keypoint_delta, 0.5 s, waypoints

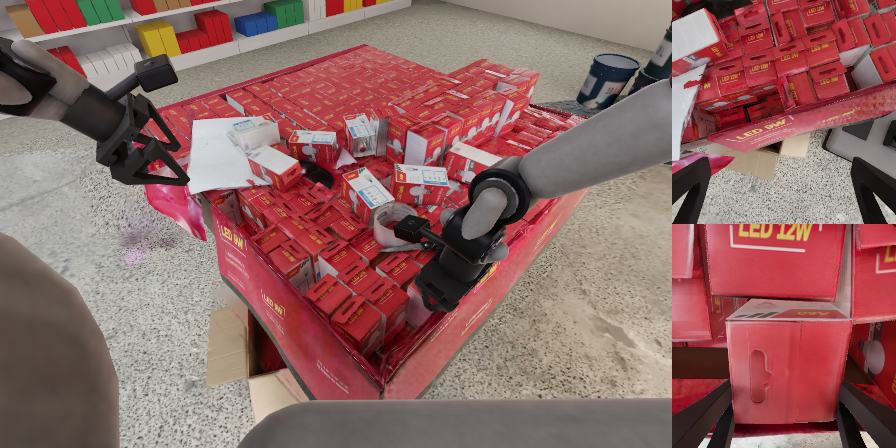R 167 479 293, -6 100 7, 73 0 68, 57. L -238 287 402, 52 82 25, 43 1 -90, 89. Base. Camera 500, -1 73 69, 100 1 0

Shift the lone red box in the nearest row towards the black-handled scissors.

R510498508503500503497500497 L501499499499501502497499502 B500500500
